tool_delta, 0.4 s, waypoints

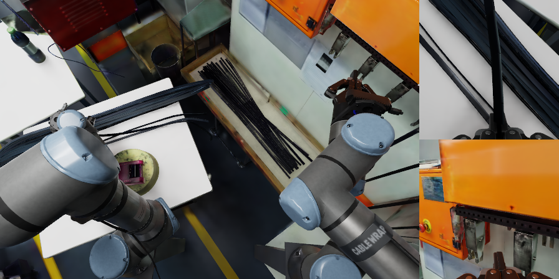R 355 558 392, 32 11 94, 95 0 -32, 0. L -535 929 394, -33 91 25, 34 -14 93, 6. Camera 1071, -3 93 36, 100 4 0

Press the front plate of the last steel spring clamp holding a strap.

R500500499 L612370608525484452494
